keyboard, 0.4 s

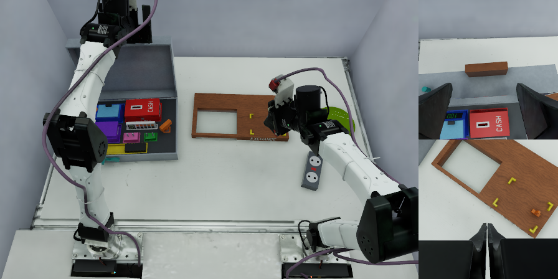R 179 783 503, -49 59 65, 83 8 56, 0. L -233 650 737, 0 51 86, 100 4 -2, 84. Camera 976, 0 87 49, 100 0 0

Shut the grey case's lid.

L> d3 f2 w4 i1 q1 l1
